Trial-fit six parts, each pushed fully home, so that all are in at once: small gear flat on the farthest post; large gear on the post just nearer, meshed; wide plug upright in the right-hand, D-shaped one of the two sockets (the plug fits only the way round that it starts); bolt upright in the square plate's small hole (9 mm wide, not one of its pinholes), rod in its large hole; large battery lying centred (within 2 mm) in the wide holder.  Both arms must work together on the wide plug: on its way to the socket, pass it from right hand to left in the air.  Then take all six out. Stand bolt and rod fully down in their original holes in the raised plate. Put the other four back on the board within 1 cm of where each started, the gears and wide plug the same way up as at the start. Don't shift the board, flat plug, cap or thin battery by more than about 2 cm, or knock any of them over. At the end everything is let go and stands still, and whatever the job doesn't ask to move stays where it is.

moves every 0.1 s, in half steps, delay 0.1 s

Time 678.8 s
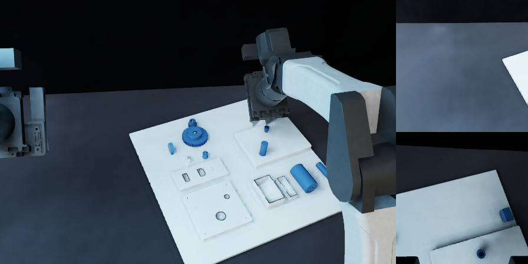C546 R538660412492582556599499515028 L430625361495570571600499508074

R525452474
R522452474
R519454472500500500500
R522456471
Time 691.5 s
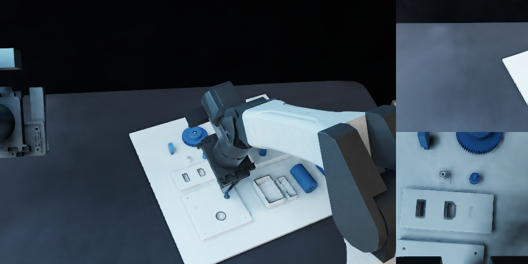C546 R517670372483593533588500547009 L430625361495570571600499508074

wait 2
R501502498503500502491
R502502497507500504491
R502502497510500507491
R503502495514500507491
R502502494514500507491
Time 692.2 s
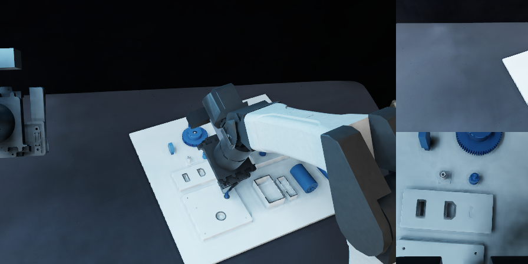C546 R517670372481591536588500547009 L430625361495570571600499508074

R502502494514500507491
R503502492513500509491
R504502493513500509491
R504506493514500507491
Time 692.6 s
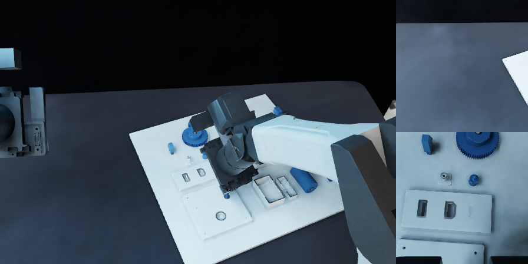C546 R517670372478588543588500547009 L430625361495570571600499508074

R503508492516500508491
R503506492510500507491
R503504495505500503491
R503504495
